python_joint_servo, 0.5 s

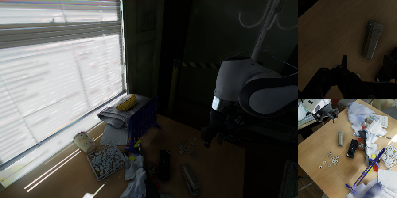R joints 2 -16 14 -148 11 128 33, 385 127 235, -9 7 -99, 41 91 2, 63. Camera 302 610 697, 58 -61 -53, -71 -70 4
arm.servo_j([0.033, -0.275, 0.243, -2.579, 0.188, 2.240, 0.575])
arm.gripper.move(0.063)

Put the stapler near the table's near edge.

arm.servo_j([0.037, -0.080, 0.330, -2.595, 0.116, 2.487, 0.788])
